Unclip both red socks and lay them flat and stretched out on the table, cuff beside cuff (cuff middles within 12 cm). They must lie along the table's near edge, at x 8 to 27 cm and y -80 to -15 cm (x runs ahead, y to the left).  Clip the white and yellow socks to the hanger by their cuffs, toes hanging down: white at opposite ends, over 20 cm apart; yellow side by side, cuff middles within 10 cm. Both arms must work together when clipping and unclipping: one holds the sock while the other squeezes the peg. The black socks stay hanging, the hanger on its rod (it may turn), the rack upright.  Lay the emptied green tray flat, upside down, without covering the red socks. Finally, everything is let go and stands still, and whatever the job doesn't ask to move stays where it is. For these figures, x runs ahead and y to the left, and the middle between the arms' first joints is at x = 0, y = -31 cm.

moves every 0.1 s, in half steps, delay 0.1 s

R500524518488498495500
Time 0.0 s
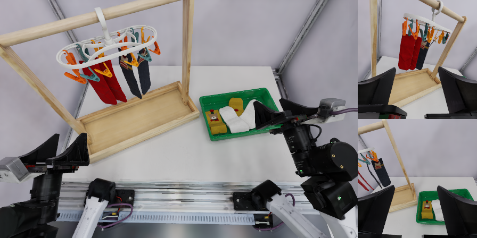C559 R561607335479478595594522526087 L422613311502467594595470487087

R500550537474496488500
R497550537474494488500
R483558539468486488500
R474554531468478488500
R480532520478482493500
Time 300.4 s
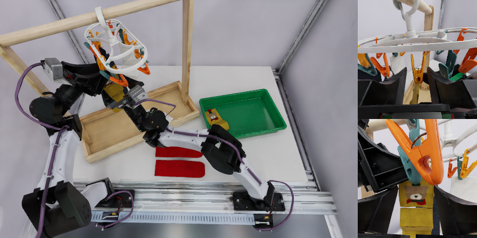C559 R440614364449432552572499570073 L440606367566462565570498428039

L489498491
L483498483
L479498479
L473498475
L478500474
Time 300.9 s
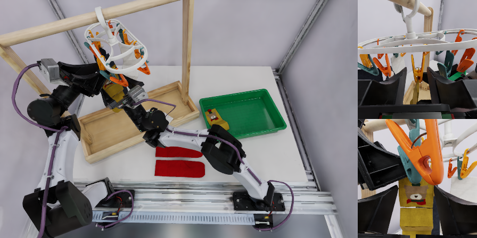C559 R440614364449432552572499570073 L438605366565461565570499429039

L482502473
L490506479
L490508482
L488512484494502500500
L484512485493502498500
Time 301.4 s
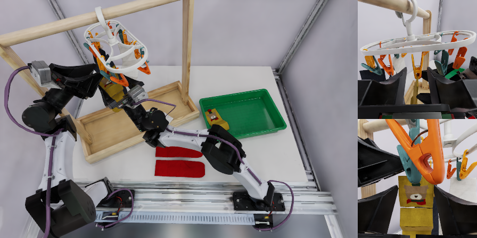C559 R440614364449431552572499570073 L435603362566460564569501428039

L483514486493500498500
L485514489493502498500
L490516495492500497500
L492518499492500497500
L493520504490500495500
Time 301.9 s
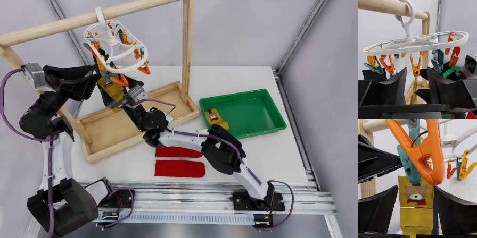C559 R440614364449431552572499570073 L434602359567460563569502428039

L491520505492500497500
L491520505492500497500
L491520508492498497500
L494520508492500497500
L494516508493500495500
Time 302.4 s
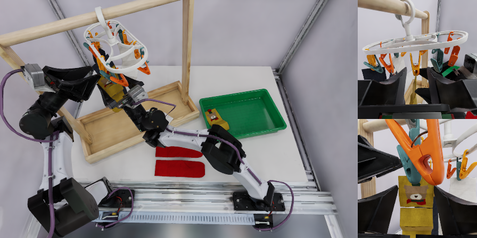C559 R439614364449432552572499570073 L434602359567461563569501428039

L495510507495500497500
L497506505
hold
hold
hold
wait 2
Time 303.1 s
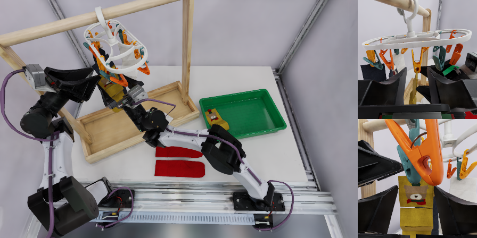C559 R439614364448432552572499570073 L433604360566462564569498428039

R500498500500500500504
R497496500
R497492500
R499490498
R499486498
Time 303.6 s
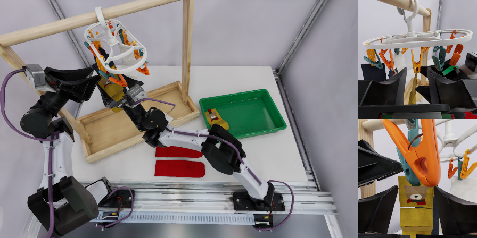C559 R439614364448432552572498570073 L433604360566462564569497428039

R500484497
R502484499
R504486499
R506488498501502504514
R506488498501502504514
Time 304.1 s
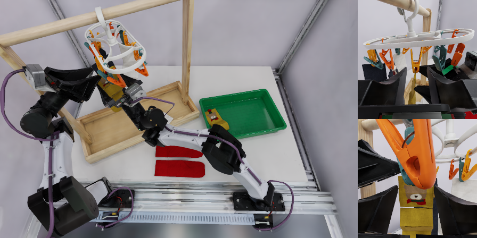C559 R438614365447433552572498570075 L433604360566462564569497428039

R506488498501502504512
R505488496
R505490496
R503494497
R502494496
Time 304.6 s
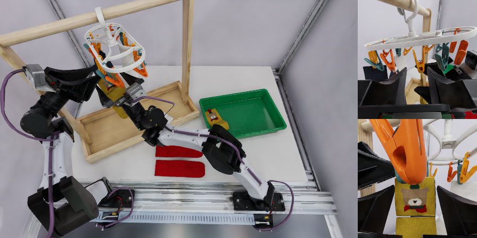C559 R439613365448433552572499569086 L433604360566462564569497428039

R502494496
R502496496
R502496496
R502498499
hold
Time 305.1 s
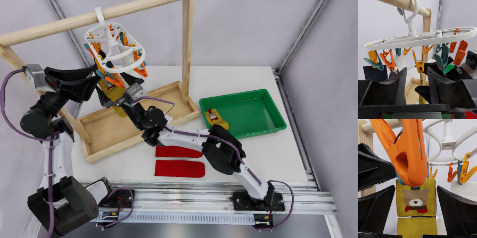C559 R439612364449432552572499570086 L433604360566462564569497428039

hold
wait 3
R509506489500500497500
R521510479
R531520468498500494500
R537526460496500493500
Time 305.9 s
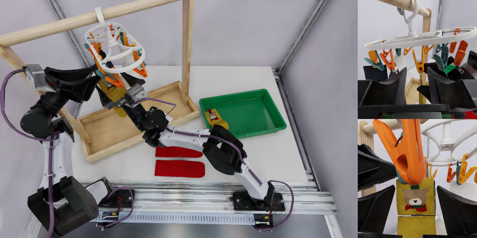C559 R440613363448432552572499569086 L433604360566462564569497428039

R540546460490502488500 L489498491502494499500
R539568463484504482500 L480494480502490499500
R545586472478508477500 L477492470503486497500
R550592481472510474500 L482484460507484499500
R542574490476508478500 L493484464507488499500
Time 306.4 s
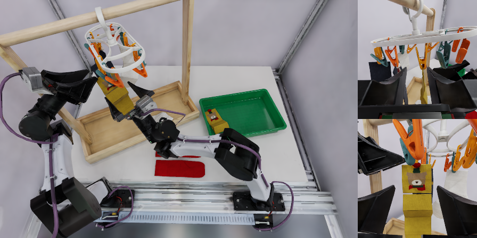C559 R448620355444441557573497569086 L430605358562462568573497431039

R552568502473510478500 L502484466507486496500
R560570508471510475500 L505486469506482495500
R557576511469508474500 L502490475503482492500
R566578515466508474500 L505488475505478493500
R567580516464510473500 L506492482503476492500
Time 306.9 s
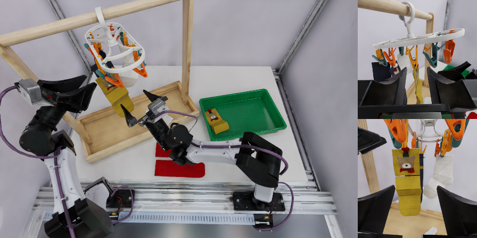C559 R461626352442455568576499565086 L432602349556457571579501438039

R567590519464510471500 L504498489502476490500
R573594524462512469500 L508498491502476490500
R578598525461512468500 L507502496501472492500
R572602522461510468500 L504506502498474491500
R575604522458512467500 L503510503498470491500
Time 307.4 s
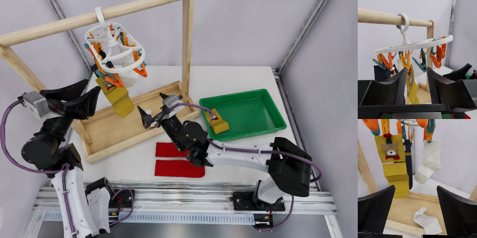C559 R473631354442472576579500561086 L437600344548452573584502446039

R577608521458512467500 L501508504499468493500
R575614519458510467500 L503506503499468496500
R579616524458512467500 L491504505499472498500
R580618525458510467500 L477500510497474500500
R575616522460510469500 L473492508501480502500
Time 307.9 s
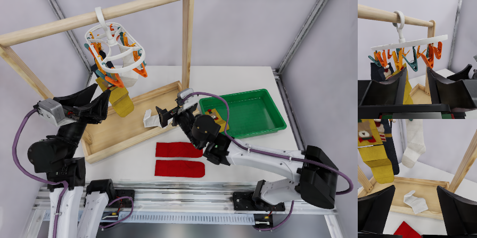C559 R490638358446494584584500554086 L441603343538452579590498456039

R576616524459508472500 L483484499504488502500
R573616524458506473500 L493478492507494502500
R569612525461504476500 L496476490507496502500
R570612526462504477500 L501476489510498502500
R569610528462504480500 L502474487508500501500
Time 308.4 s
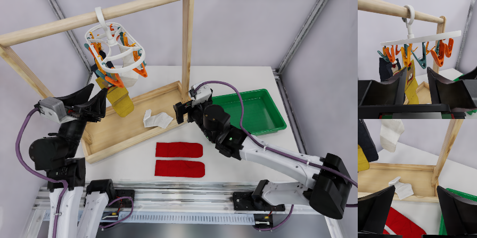C559 R505647364453513587588499547086 L439604345533453582592497461039

R568608526462502480500 L504478486508502501500
R570606526461504483500 L504480489507502502500
R570602526461504483500 L503488492
R568596526461504486500 L506492495
R568594526463504487500 L505498496
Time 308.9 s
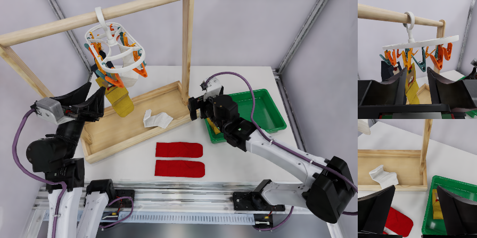C559 R520658372461531587591498542086 L438601344533451581592499462039

R566590530463502487500 L506500498
R562586531465502488500
R561584534464502486500 L504502499
R563582533465502488500
R563578533465502488500
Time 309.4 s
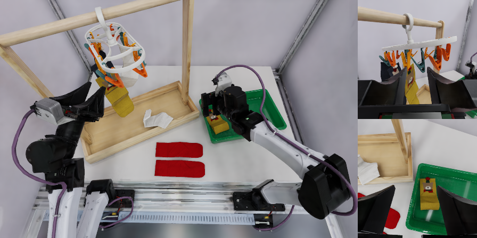C559 R534668379468547582593499537086 L439600343534451580592500461039

R566584533465504488500
R562588531465502488500
R554584525467502489500
R543590519468502491500
R533590514472500492500
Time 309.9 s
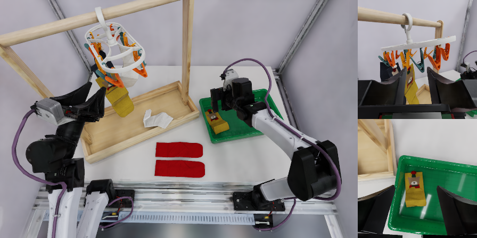C559 R546678386476560576595498532086 L439600343534451580592500460039

R525588510473500494500
R519572507478500496500
R514564504482500497500
R510556505486500499500
R508556503486502499500
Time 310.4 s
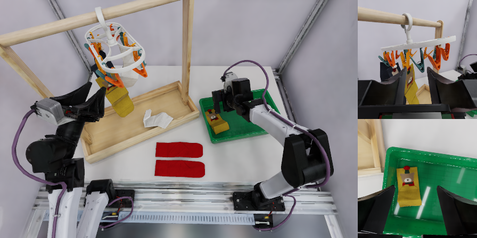C559 R549686387478567571595498531086 L439600343534451580592500460039

R510558505486502499500
R510554505489502499500
R511550506489502499500
R509548508490502501500
R509550508489502499500
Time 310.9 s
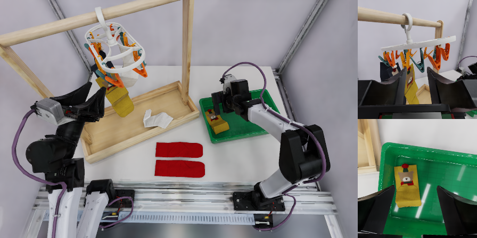C559 R550691387479570568595498531086 L439600343534451580592500460039

R508546506492502499500
R507538508493502501500
R507530508
R508530506
R507530505493502501500
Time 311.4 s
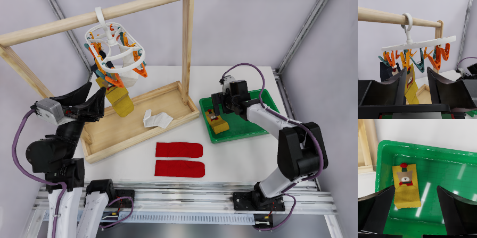C559 R550693387480571567595498531086 L439600343534451580592500460039

R507530505493502501500
R505528503493502501500
R501514502
hold
R497496503
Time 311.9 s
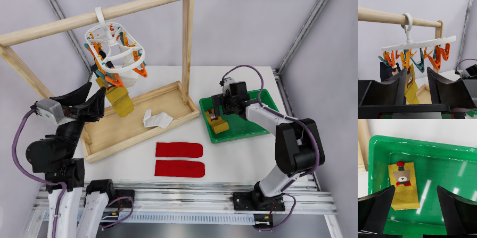C559 R551698388481574565595499530086 L439600343534451580592500460039

R497496503
R498496501
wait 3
R499514511502498499500
R500530521503496497500
R499546533502494496500
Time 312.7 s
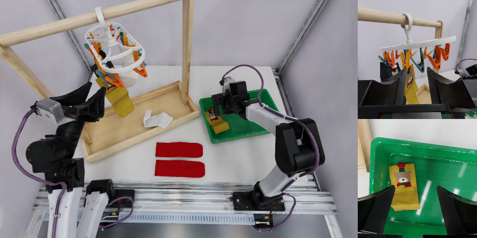C559 R551698389480573565595499530086 L439600343534451580592500460039

R502552533500492494500
R501538526502492496500
R501526523505492496500
R498518523506492495500
R499518520505494496500
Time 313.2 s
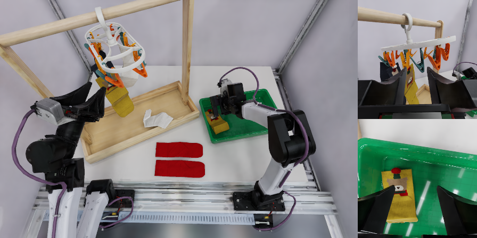C559 R551706393479573565594498533086 L439600343534451580592500460039

R501522513502494496500
R501522507
R501520504
R503524503
R503526500
